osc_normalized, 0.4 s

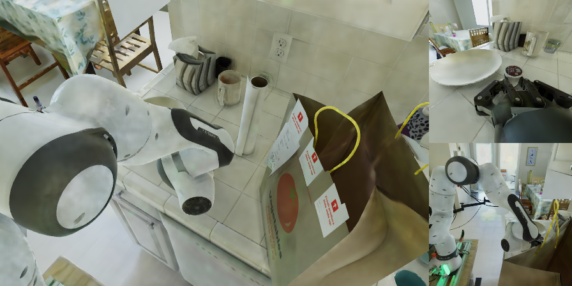R 629 91 19, 78 51 -37, 55 -84 0, 32. Camera 115 -264 762, 54 30 -78, 49 -87 0

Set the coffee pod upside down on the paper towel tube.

[0.027, -0.017, 0.116, -0.176, 0.127, 0.077, 1.00]
